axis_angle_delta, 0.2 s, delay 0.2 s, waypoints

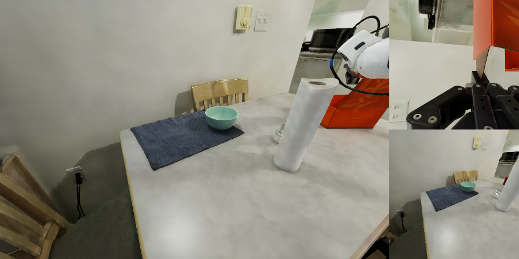R 534 -192 273, 55 -81 -19, -19 10 -98, 3. Camera 257 599 373, 77 -39 -51, -47 -88 -2

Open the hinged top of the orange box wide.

position: 0.2 0.2 0.0; rotation: 0.45 0.31 0.84 0.4; gripper: 0.0
